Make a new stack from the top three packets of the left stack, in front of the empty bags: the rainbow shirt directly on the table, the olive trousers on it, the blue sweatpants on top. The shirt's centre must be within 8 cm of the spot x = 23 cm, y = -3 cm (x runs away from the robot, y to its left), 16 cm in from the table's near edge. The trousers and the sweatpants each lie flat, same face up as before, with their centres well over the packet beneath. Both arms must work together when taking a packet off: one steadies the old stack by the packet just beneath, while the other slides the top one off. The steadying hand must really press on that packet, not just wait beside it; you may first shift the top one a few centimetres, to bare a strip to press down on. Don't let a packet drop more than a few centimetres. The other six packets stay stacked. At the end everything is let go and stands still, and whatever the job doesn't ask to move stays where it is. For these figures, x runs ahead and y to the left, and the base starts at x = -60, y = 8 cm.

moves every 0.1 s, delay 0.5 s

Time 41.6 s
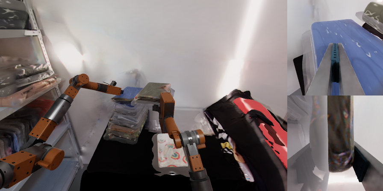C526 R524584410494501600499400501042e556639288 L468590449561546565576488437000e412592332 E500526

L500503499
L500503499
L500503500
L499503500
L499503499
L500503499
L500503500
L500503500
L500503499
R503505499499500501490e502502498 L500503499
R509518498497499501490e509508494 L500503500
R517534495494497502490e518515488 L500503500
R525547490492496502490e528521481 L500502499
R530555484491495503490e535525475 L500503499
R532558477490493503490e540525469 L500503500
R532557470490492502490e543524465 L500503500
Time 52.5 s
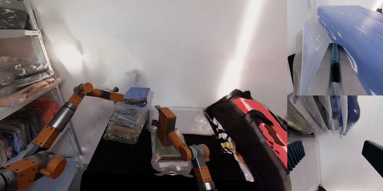C526 R511602413471503596503400504087e563645282 L470600449561545565577488437000e413598330 E500526

L500503500
L500503500
L500503499
L499503499
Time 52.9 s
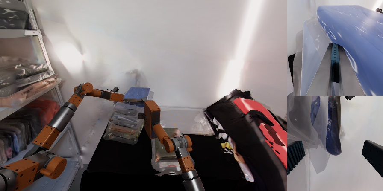C526 R501597414469500595501400500087e556640287 L470600449561545565577488437000e413598330 E500526

L499503500
L500503500
L500503499
L500503499
L500503499
L500503500
L500503500
R498500505 L500503499
R496500510 L500502499
R496500512 L500503500
R496500512 L500503500
R496500513 L500502499
R496499513 L499503499
R496499512 L499503500
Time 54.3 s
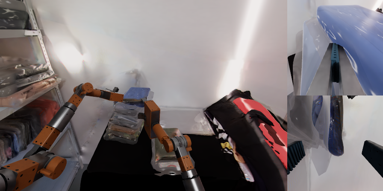C526 R501597417469500595500400500087e556639288 L470600449561545565577488437000e413598330 E500526

R496499512 L500503500
R496500512 L500503499
R496500512 L500503499
R496500513 L500503500
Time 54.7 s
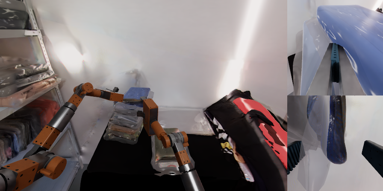C526 R499598421469500595500400500087e556636291 L470600449561546565577488437000e413598330 E500526

R496499513 L500503500
R498499507500501500460 L500503499
R500500502500501500460 L500503499
R504500496500501500460 L500503500
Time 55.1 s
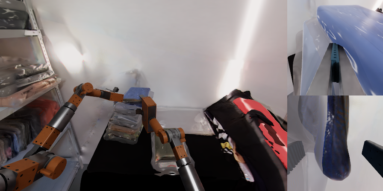C526 R497598427469500595500400500087e555633295 L470600449561545565577488437000e413598330 E500526

R510500493500502500460 L500503500
R511500492500503500466 L500503499
R511500492500503500478 L500503499
R511500492500502501481 L500503499
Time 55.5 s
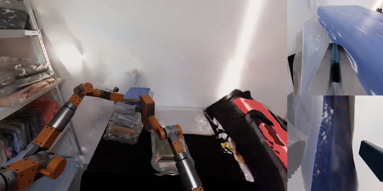C526 R496597431470500595499400500065e554631297 L470600449561545565577488437000e413598330 E500526

R511501492500502500481 L500503500
R512501493500503500481 L500504500
R512500492500503500490 L500503499
R511500492500503500490 L499503499
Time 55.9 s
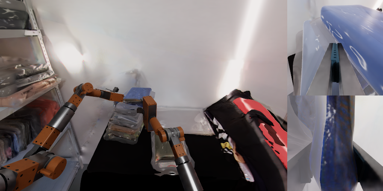C526 R501598427473500596500400500038e553633294 L470600449561545565577488437000e413598330 E500526

R511500492 L499504500
R511500492500502500490e502505494 L500503500
R511500492500503500490 L500503499
R511500492500503500490 L500504499
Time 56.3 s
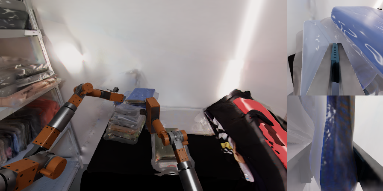C526 R505598425476500597500400500038e553635290 L470600449561545565577488437000e413598330 E500526

R511500492500503500490 L500504499
R511500492 L500503499
R511500492500502500490 L500503500
R506500495 L500503500
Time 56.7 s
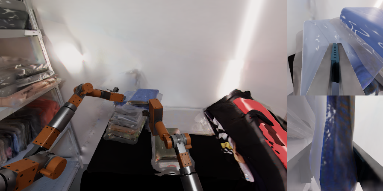C526 R510598421480500598500400500038e552637287 L470600449561545565577488437000e413598330 E500526

R505500496500502501490 L500503499
R508499495 L500504499
R507499495500502500490e506504499 L500504500
R506499496 L500503500
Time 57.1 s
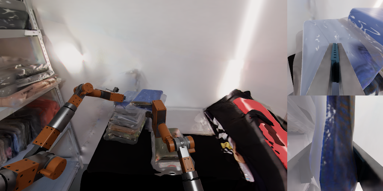C526 R515598417484501599500400500038e551639283 L470600449561545565577488437000e413598330 E500526

R506499495 L500503499
R507500495500502500490 L499503499
R505500497 L499504499
R503499497 L500504500
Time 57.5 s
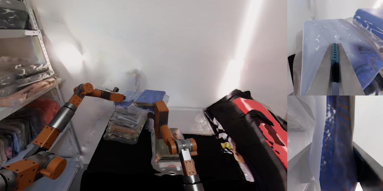C526 R517598416487501599500400501038e551640281 L470600449561545565577488437000e413598330 E500526

R504497497 L500503500
R504497497500501500490 L500503499
R504497498 L500503499
R503498498 L500503499
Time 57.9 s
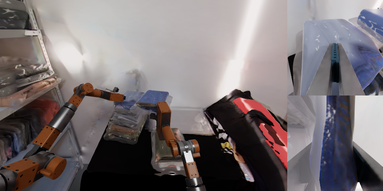C526 R521598414489501599499400501038e553642280 L470600449561545565577488437000e413598330 E500526

R503497498 L500503499
R503497498500501500490 L500504500
R503497498 L500504500
R503498499 L500503499
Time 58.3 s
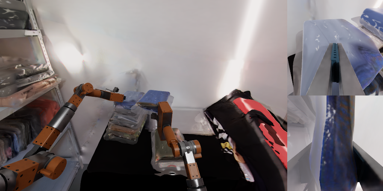C526 R522597413490501599500400501038e552642279 L470600449561545565577488437000e413598330 E500526

R502498499 L500503499
R502498499500501500490 L500503499
R502498498 L499503499
R502497498e505501502 L499504500
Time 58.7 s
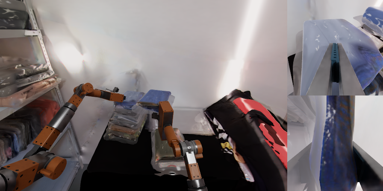C526 R523596412491501600500400501038e552642279 L470600449561545565577488437000e413598330 E500526

R502497498e506502503 L500504500
R503496498501501500490 L500503499
R502498499 L500503499
L500503499
